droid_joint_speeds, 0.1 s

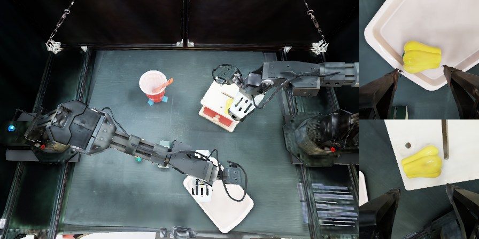R joints -13 -12 30 -2 68 28, 64 -185 141, 4 4 -100, 77 -64 1, 65. L joints -16 44 -28 1 72 -17, -144 -49 31, 1 -4 -100, -100 0 -1, 64. Camera -206 7 778, 35 2 -94, 1 -100 -1

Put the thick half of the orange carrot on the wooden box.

[0.00, -0.09, -0.22, 0.01, 0.33, -0.01, 0.00, 0.00, -0.09, -0.09, 0.00, 0.19, 0.00, 0.00]
